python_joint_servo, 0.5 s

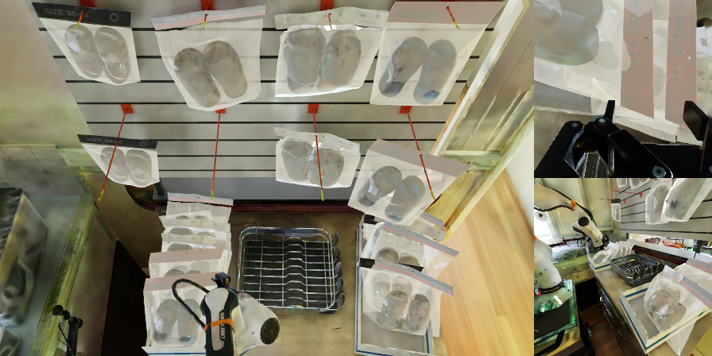R joints -4 -27 24 -156 95 153 9, 463 181 236, 55 54 -64, 71 11 70, 70. Camera -16 2 1504, 59 2 -80, 3 -100 0
arm.servo_j([-0.065, -0.464, 0.412, -2.726, 1.661, 2.678, 0.149])
arm.gripper.move(0.070)

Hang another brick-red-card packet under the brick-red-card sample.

arm.servo_j([-0.057, -0.473, 0.403, -2.740, 1.676, 2.690, 0.122])
